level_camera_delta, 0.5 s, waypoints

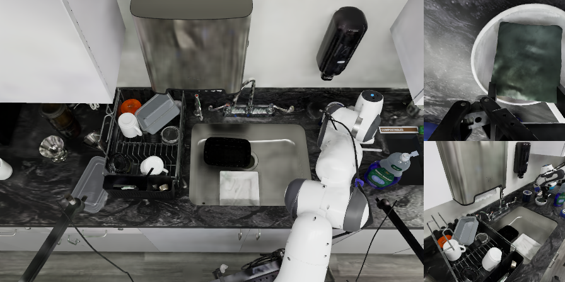R 605 1270 598, 15 98 -15, 81 -4 58, 67. Camera 1330, 0 89 45, 100 0 0

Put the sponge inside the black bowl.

R486436490500500500460
